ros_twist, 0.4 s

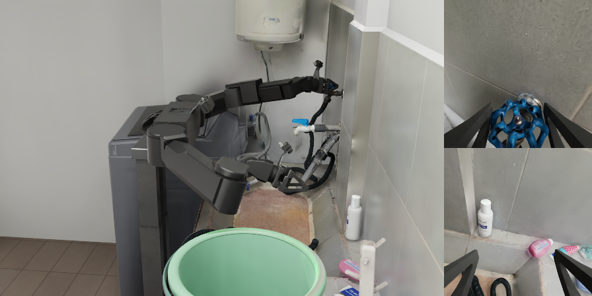R 539 -227 223, 94 -1 -34, 9 -96 26, 90. L 686 564 363, 85 52 -13, 53 -85 6, 59. Base. Camera 462 -1589 834, -12 93 -34, 99 13 0

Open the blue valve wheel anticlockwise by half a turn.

right_twist: {linear: {x: 0.000, y: 0.000, z: 0.000}, angular: {x: 0.00, y: 0.00, z: 0.00}}
right_gripper: {position: 0.090}
left_twist: {linear: {x: -0.002, y: 0.008, z: 0.000}, angular: {x: -0.02, y: 0.04, z: 0.71}}
left_gripper: {position: 0.053}
cmd_vel: {linear: {x: 0.000, y: 0.000}, angular: {z: -0.002}}
